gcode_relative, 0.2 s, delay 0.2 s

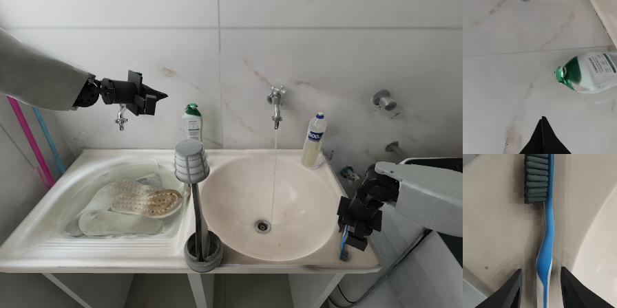R 514 -271 23, 1 1 -100, 48 88 2, 34. L 769 261 314, 64 -67 -37, -26 26 -93, 0. Base. Head 0 40. Camera 156 59 611, 76 1 -65, 1 -100 0

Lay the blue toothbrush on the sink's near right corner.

T1 G91 G1 X0.3 Y-3.8 Z31.7 A-0.2 B-0.1 C-0.3 S33.8
